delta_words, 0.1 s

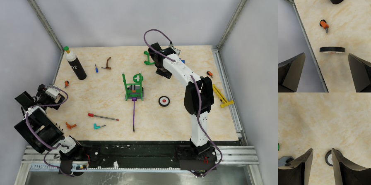R 127 813 572, 35 84 41, 83 -8 -56, 36. L -523 847 476, 20 43 88, 77 49 -41, 88. Camera 946, -3 87 49, 100 4 0

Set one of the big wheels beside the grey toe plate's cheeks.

R right 0 tipaway 0 open 1 L left 1 down 14 away 6 tipaway 0 open 1
